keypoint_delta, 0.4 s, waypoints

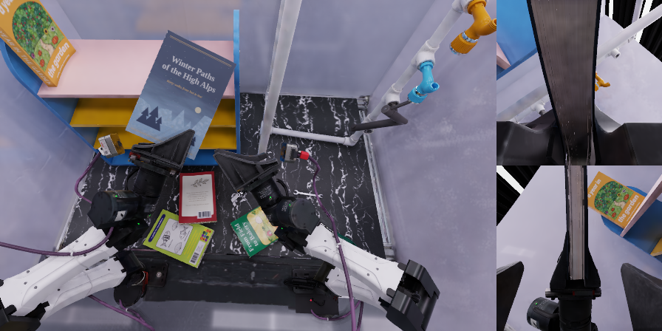R -43 473 254, -53 -51 67, -9 83 55, 96. L -116 444 287, 36 -50 79, 12 -81 -57, 17. Camera 903, 2 90 44, 100 -2 0

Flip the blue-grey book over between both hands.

R491498501511491495510493507 L503496498499508506504480487
